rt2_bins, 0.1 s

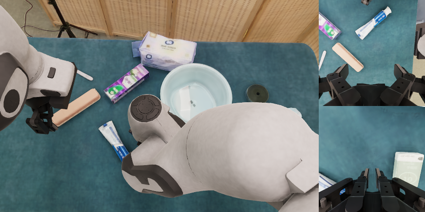R 317 26 50, 0 1 -100, -40 -91 -1, 13. L 328 244 302, -3 1 -100, -100 4 3, 85. Camera 130 -8 848, 38 0 -93, 4 -100 2

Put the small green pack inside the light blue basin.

0 126 122 131 128 128 127 93 128 128 128 128 128 128 0
